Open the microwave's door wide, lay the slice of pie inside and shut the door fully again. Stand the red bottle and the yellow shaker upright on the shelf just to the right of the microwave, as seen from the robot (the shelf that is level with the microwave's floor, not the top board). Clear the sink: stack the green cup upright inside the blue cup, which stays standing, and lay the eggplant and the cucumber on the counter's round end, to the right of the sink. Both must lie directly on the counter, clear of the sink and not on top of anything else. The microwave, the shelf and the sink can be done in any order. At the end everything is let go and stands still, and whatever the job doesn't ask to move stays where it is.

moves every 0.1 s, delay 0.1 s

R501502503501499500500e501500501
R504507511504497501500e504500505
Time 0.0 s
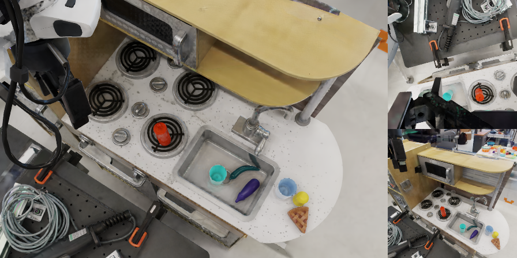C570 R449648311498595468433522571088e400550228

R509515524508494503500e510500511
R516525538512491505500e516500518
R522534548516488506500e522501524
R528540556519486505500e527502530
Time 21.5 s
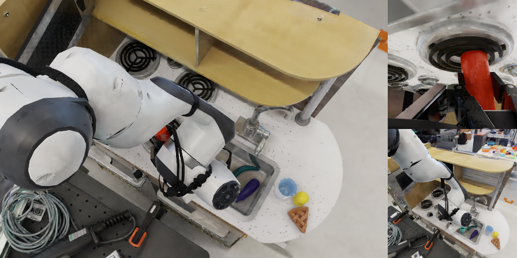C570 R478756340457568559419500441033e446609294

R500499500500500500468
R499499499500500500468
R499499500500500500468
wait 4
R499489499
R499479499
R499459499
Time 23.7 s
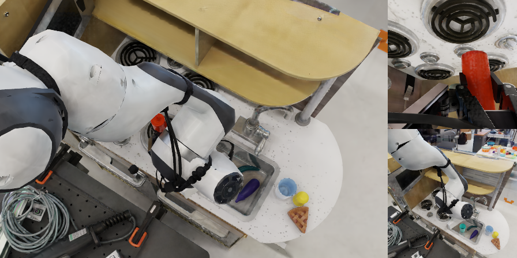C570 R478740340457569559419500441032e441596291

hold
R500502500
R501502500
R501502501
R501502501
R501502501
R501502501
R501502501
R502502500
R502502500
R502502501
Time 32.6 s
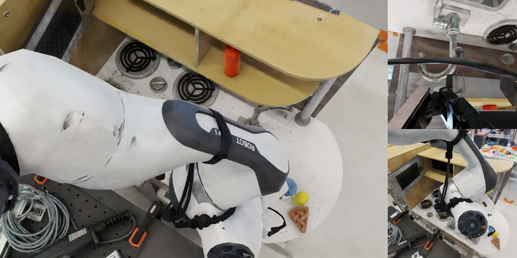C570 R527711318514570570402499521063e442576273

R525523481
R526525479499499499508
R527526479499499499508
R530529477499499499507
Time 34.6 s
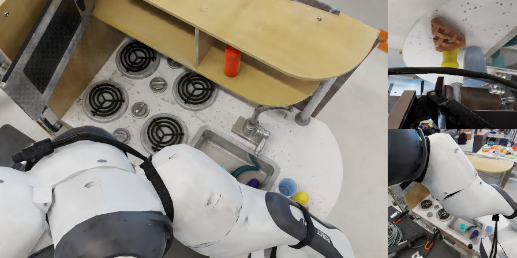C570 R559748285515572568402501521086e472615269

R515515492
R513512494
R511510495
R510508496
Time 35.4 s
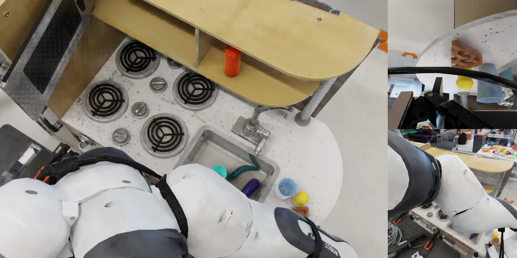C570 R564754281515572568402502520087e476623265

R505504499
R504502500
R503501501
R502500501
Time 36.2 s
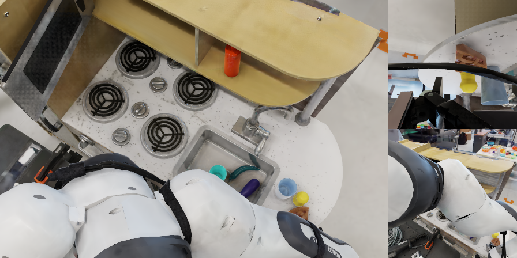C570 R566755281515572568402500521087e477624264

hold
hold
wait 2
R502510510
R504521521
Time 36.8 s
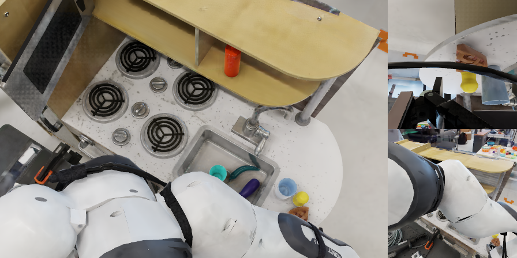C570 R566755281515571569402500521087e477626263

R504522521
R506525519
R509524515497502499500
R511520512497503499500
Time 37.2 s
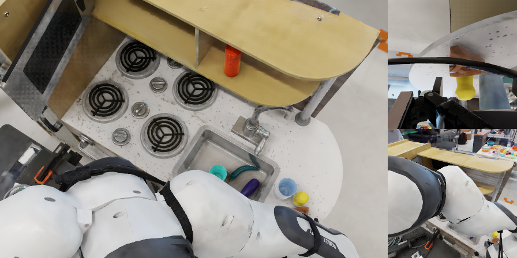C570 R565761288512571570402498519087e477630264

R511516510498503498500
R510512507498503498500
R509510505498503498500
R508507502498504498500
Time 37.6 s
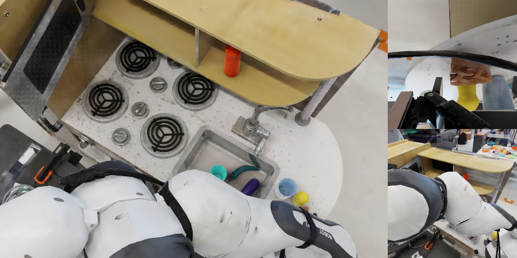C570 R566764291511571569402497519087e477634264

R508505501498504498500
R507504499498503498500
R506503499498503498500
R506503499498503498460
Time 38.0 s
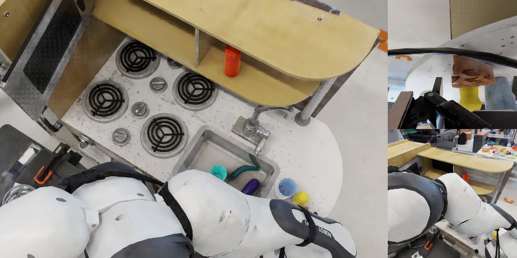C570 R567765291511571569402497519087e477635264

R505503498498503498460
R504503499499502498460
R501503500499501498460
R500502501499500499460
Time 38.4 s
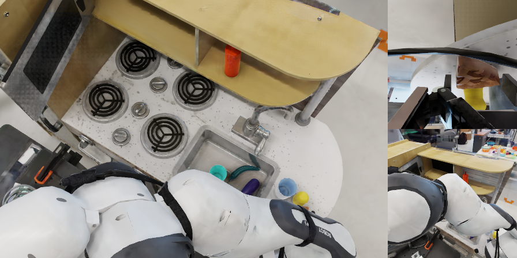C570 R568766291514572568402499522057e477635264

R499501501499500499460
R499500501499499499460
R499500500499499499460
R498500499500499499460
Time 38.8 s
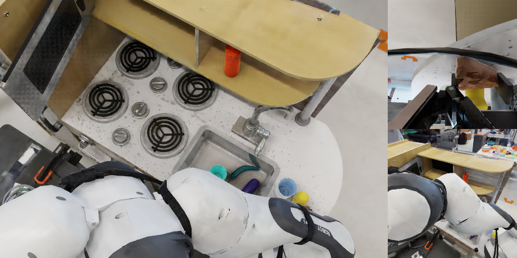C570 R568766291515572568403499522051e476636265

R498500499
R498500498
R498500498
R498500498
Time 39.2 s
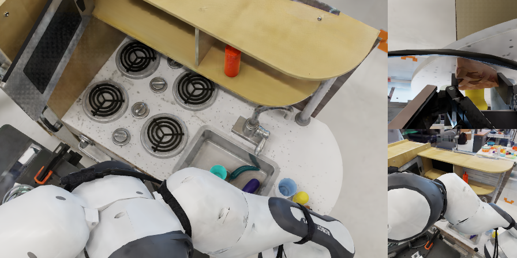C570 R568766291515572568402500522051e476636265

R499491495
R500481492
R502461487
R503441485
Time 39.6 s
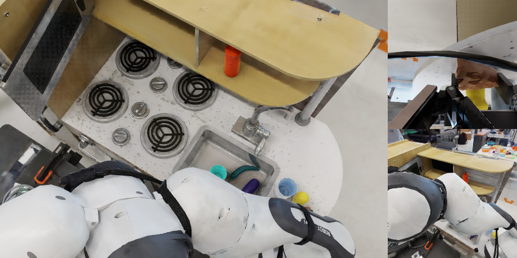C570 R569765290516572567402501522051e476634265

R501445491e499452497
R496457497502499502490e500460497
R492473501502499503490
R490485503502499504490
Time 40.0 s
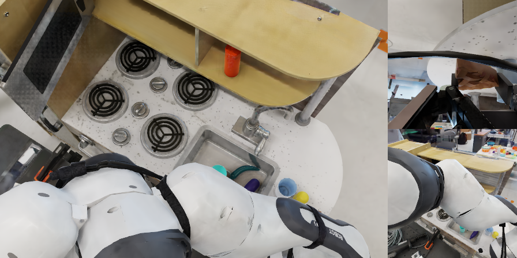C570 R572754286517573566403503522051e476627265

R490490504502499504490
R492491504503499503490
R495489504503500502490
R499490502502501502490
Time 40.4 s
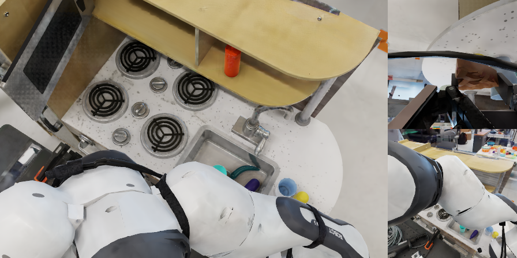C570 R569753287515573567402501521051e476624265

R501492500
R501496499
hold
R501502499
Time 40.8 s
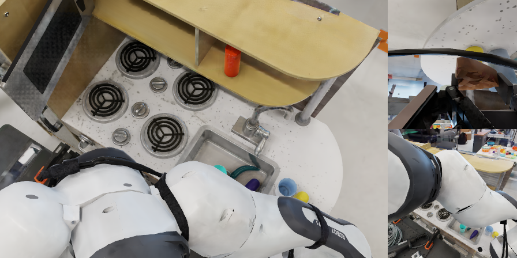C570 R569750287515572568402500522051e476622265

R501503500
R501502500
R501502500
R501502500
R501502500
R501502500
R501502500
R501502500
R491495508500499499490
R481487516501499499490
R471480524
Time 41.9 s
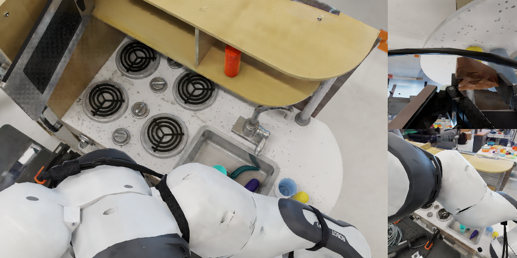C570 R568750288514572568402499522051e475620265

R472478522
R469473523502500498490
R468470522503501497490
R465469522503502496490
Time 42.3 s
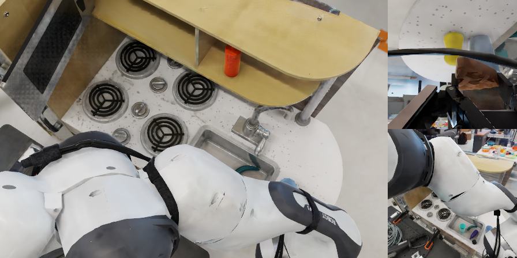C570 R561745296512571569402496520051e472614269

R470473516502502496490
R469473516501502496490
R469472517501502495490
R467470520501502495490
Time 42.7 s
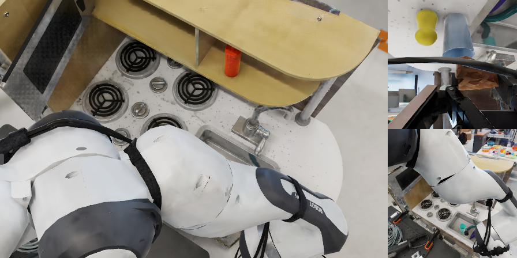C570 R552739303511569572402496520051e467606272

R472474515500502495490
R471473515500502496490e479461500
R471472516500502495490e478461498
R469470518501502495490
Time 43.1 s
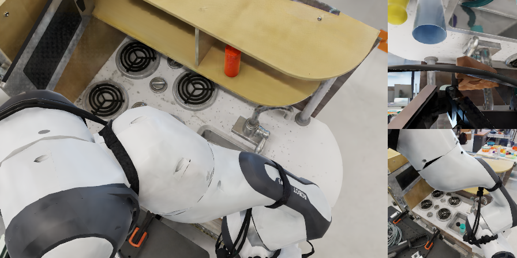C570 R544734309511568573402496519051e463598274

R474474513500503495490
R473473514500503496490
R471473515500502496490
R468471518500502495490
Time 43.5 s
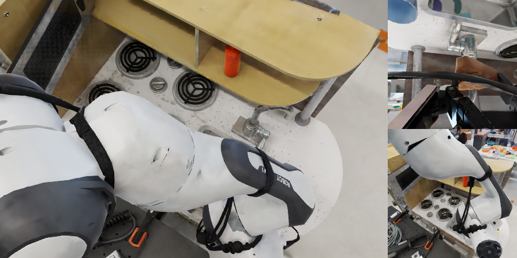C570 R536728315512566574402496519051e457591274

R474475513500502495490
R473475514500502495490
R472474514500503496490
R469473516500503496490
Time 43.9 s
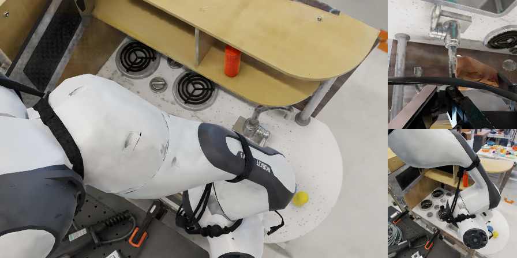C570 R526721323512564576402496519051e451583274

R475476512500502496490
R473476513500502495490
R472476514501502495490e472476496
R469475516501503495490e469475496
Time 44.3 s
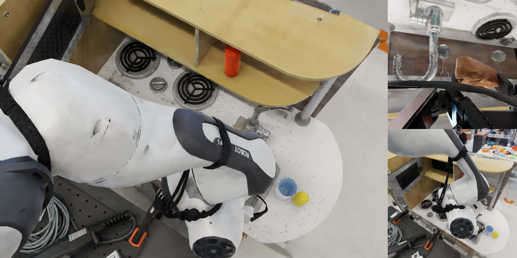C570 R517716330512562577402496519051e445578273

R474479512500502496490
R474478512499502496490
R474477512500503496490
R471475514500503495490
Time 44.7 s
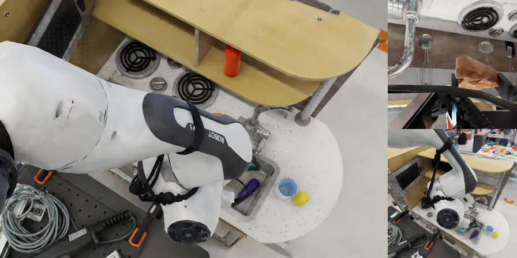C570 R507711336512561578402496519051e438573273

R476479510500503496490
R474479512500502496490
R473478513501502496490e473482492
R470477516501502496490e471482492
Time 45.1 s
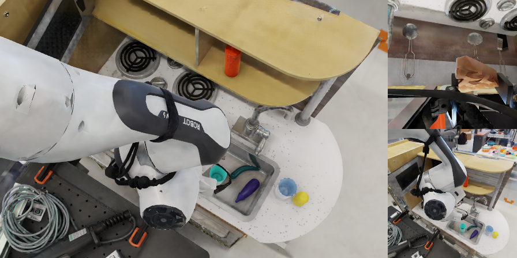C570 R500707342513560579402496519051e433569272

R475480512500502496490
R474480512500502496490
R475478513500503495490
R472477515501503495490
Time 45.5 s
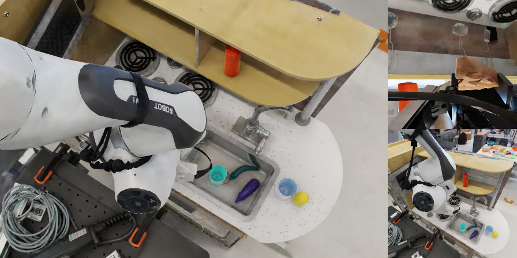C570 R489702349513558580402496519051e426566271

R477480511501503496490
R475480513501502496490
R475480515500502496490e477489492
R472478519500502496490e475490493
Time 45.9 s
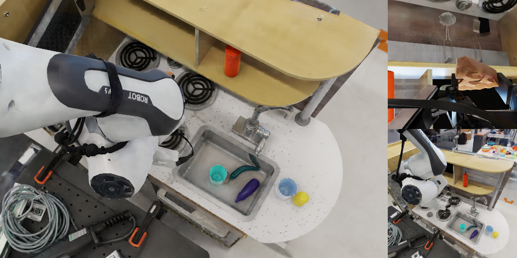C570 R480698355514556582402497519051e421564270

R478482514500502497490
R483485520500502497490
R491488526500503497490
R497490532500503496490
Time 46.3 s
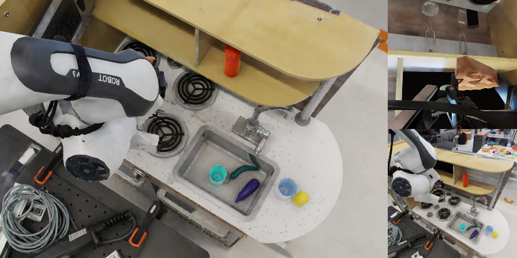C570 R471694363513555583402496518051e416563270

R503495540500503496490e482514524
R509503545499502496490e482522534
R514511544498502497490
R518516546497503498490
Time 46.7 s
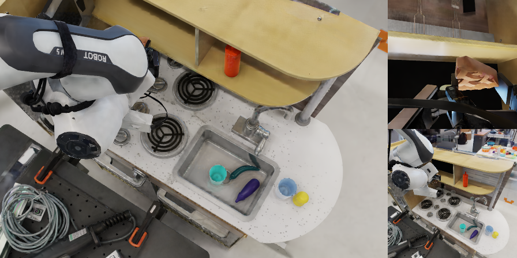C570 R469691374513552584402497517051e413565274

R522518548497504498490
R522516544497504498490
R520515542497504498490e490534536
R517514537497503498490e490532532
